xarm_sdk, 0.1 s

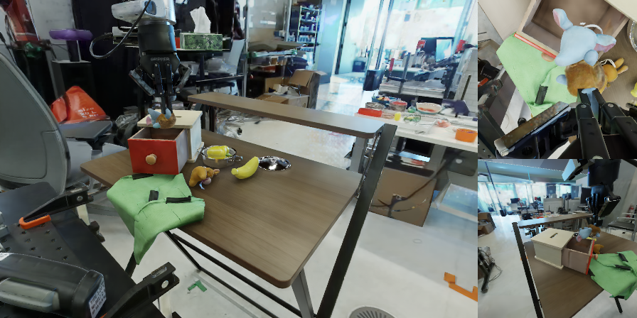R 555 189 177, -2 -15 -99, 96 -28 2, 9. Camera 239 -348 323, 66 64 -40, 71 -71 3
arm.set_servo_cartesian([555.2, 189.4, 176.9, 178.6, 8.5, 73.3])
arm.set_gripper_position(87)

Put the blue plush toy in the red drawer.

arm.set_servo_cartesian([552.3, 204.5, 181.9, 179.7, 9.0, 67.1])
arm.set_gripper_position(0)
